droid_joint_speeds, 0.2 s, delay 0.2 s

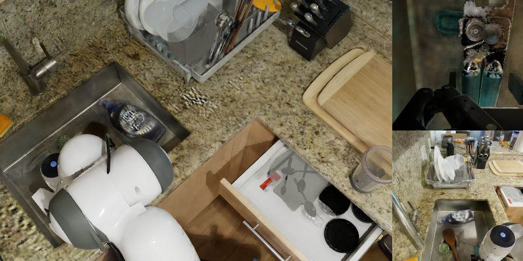R joints 44 34 9 -132 -20 166 105, 279 419 30, 0 1 -100, 59 81 1, 68. Camera -13 4 1319, 43 9 -90, 19 -98 0

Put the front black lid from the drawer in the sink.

[-0.35, -0.55, 0.25, -0.12, 0.36, -0.43, -0.22, 0.64]
